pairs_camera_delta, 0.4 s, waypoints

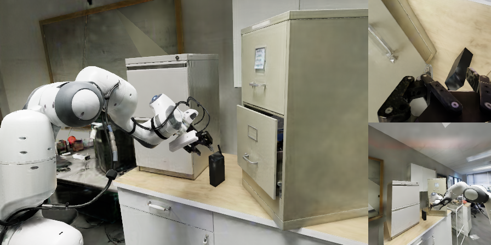R 99 134 1108, 61 66 43, -77 40 49, 63. Camera 634, -6 -97 -23

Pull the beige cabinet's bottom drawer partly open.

position x=+33 y=-10 z=-70 rotation rx=-13.3 ry=-9.5 rz=-25.5 grip=-7
